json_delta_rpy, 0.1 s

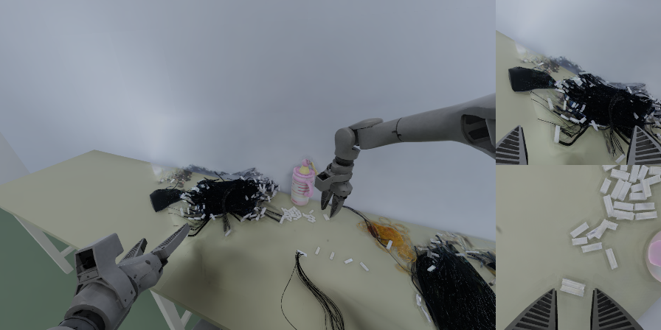R 447 -313 38, 3 -1 -100, 93 38 3, 39. L 214 250 176, 93 -2 -36, 11 -94 33, 119. Base. Camera -118 25 589, 86 0 -50, 0 -100 0

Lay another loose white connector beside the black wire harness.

{"right": {"position": {"x": -0.7, "y": 0.2, "z": 0.1}, "rotation": {"roll": 0.5, "pitch": 0.7, "yaw": -5.1}, "grip": 0.34}}
